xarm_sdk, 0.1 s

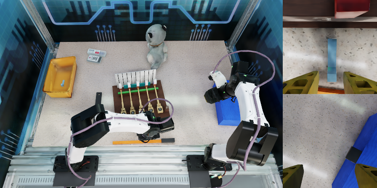R 283 -340 150, 33 16 -93, 42 -91 -1, 61. L 135 -20 19, 20 5 -98, 15 -99 -2, 27. Camera -173 7 956, 50 0 -87, -1 -100 0
right.set_servo_cartesian([283.3, -340.4, 150.0, -179.6, -21.6, 24.7])
right.set_gripper_position(557)
left.set_servo_cartesian([135.5, -20.3, 18.8, -178.9, -11.9, 8.4])
left.set_gripper_position(251)

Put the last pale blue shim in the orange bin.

right.set_servo_cartesian([283.3, -340.4, 150.0, -179.7, -21.5, 24.6])
right.set_gripper_position(548)
left.set_gripper_position(0)
